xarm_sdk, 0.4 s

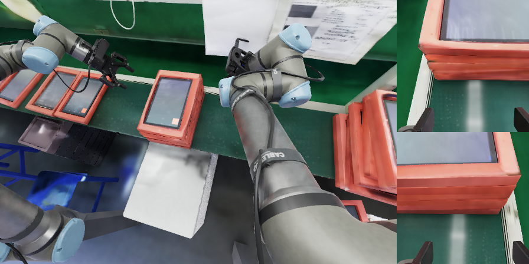R 680 -131 163, -2 61 -79, 100 3 0, 87. L 666 282 164, 3 -61 -79, -100 -4 -1, 87. Camera 274 -212 739, 34 21 -92, 25 -96 -12
right.set_servo_cartesian([679.8, -131.0, 162.9, 179.7, -37.9, 92.1])
right.set_gripper_position(843)
left.set_servo_cartesian([665.8, 281.8, 164.3, -179.4, -37.7, -88.0])
left.set_gripper_position(846)

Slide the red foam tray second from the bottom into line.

right.set_servo_cartesian([679.2, -131.4, 161.4, 179.7, -37.8, 92.0])
right.set_gripper_position(849)
left.set_servo_cartesian([665.0, 281.8, 163.3, -179.7, -37.6, -87.7])
left.set_gripper_position(848)
